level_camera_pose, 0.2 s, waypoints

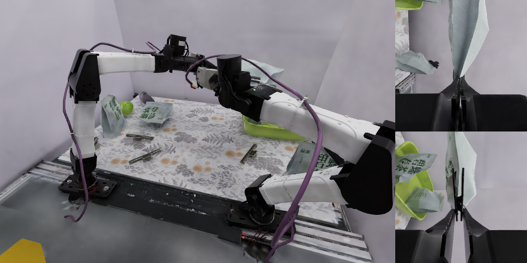R 148 222 611, 19 9 98, 14 -99 6, 10. L 88 228 733, 97 19 17, 17 -98 13, 0. Camera 576, 0 57 82, 100 1 0
R537556403519509598514401506010 L522557433597519517517402513000

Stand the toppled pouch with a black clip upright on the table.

R537555403518509598514401506000 L522557435596518520516402512000
